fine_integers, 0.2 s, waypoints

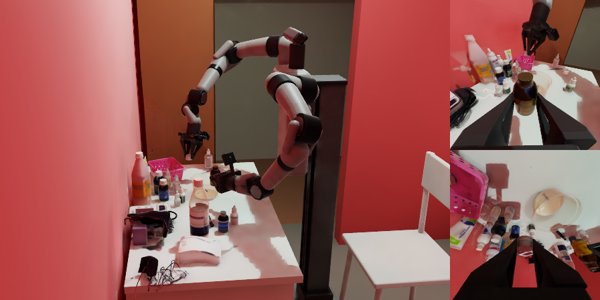R 399 -57 154, 18 29 -94, -83 56 2, 27. L 304 121 130, 54 -83 -14, -84 -54 -1, 37. Camera 425 1803 857, -9 -94 -34, -100 9 0
39929,-5656,15380,-13174,25046,2553,2692,30371,12099,13040,17494,-9632,15194,3737

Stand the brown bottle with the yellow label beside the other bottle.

41931,-8329,14458,-11716,25764,2316,1579,30310,12394,12543,18336,-8824,15731,2150
